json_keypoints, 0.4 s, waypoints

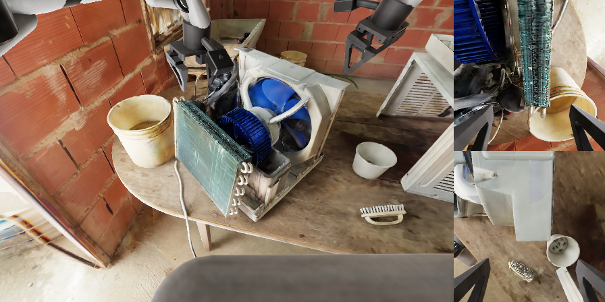R 576 -240 381, 20 13 -97, 66 -75 4, 80. L 560 139 345, 2 12 -99, -58 81 9, 71. Base. Camera 60 59 612, 70 2 -71, 0 -100 -2
{"right": {"points": [552.2, -255.5, 497.8, 542.9, -202.4, 379.4, 609.6, -277.5, 383.2]}, "left": {"points": [558.2, 125.0, 464.1, 533.9, 176.4, 349.0, 586.6, 102.1, 341.0]}, "base": [0.0, 0.0, 0.000]}

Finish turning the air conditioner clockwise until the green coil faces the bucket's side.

{"right": {"points": [551.9, -255.8, 498.3, 542.7, -202.8, 379.7, 609.7, -278.6, 383.8]}, "left": {"points": [556.9, 124.8, 465.1, 532.6, 176.0, 349.6, 586.1, 101.1, 342.1]}, "base": [0.5, -19.6, 0.030]}
